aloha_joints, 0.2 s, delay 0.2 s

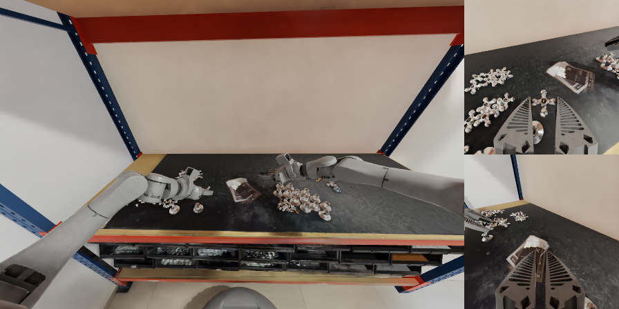R joints 6 -69 -76 -101 64 -18 18, 648 -126 152, 53 63 -57, 76 -64 0, 22. L joints 47 52 8 -125 -72 63 20, 564 193 109, 62 -29 -73, -40 -91 2, 63. Base. Camera 59 26 665, 85 3 -53, 2 -100 -2
[0.823, 0.912, 0.137, -2.174, -1.256, 1.101, 0.347, 0.53, 0.101, -1.211, -1.319, -1.771, 1.121, -0.322, 0.308, 0.18, 0.000, 0.000, 0.000]

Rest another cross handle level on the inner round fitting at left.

[1.151, 1.161, -0.056, -2.181, -1.120, 0.872, 0.013, 0.49, 0.101, -1.211, -1.319, -1.771, 1.121, -0.322, 0.308, 0.19, 0.000, 0.000, 0.002]
